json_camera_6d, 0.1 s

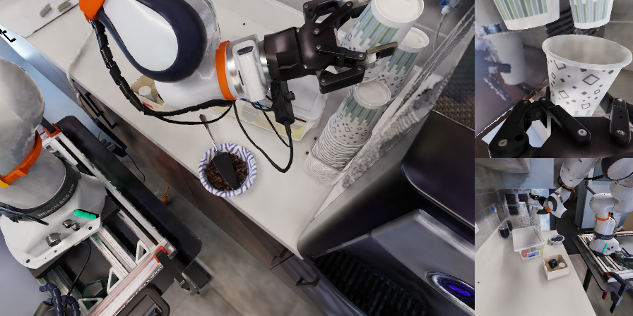R 202 -181 354, 95 -18 -27, -11 -96 25, 70. Camera 636, -1 -46 -89
{"arm": {"position": [0.202, -0.181, 0.354], "rotation": [0.305, 0.202, 0.931, -0.111, -0.963, 0.246], "gripper": 0.070}}

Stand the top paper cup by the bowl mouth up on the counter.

{"arm": {"position": [0.150, -0.210, 0.378], "rotation": [0.225, -0.179, 0.958, -0.085, -0.983, -0.163], "gripper": 0.069}}
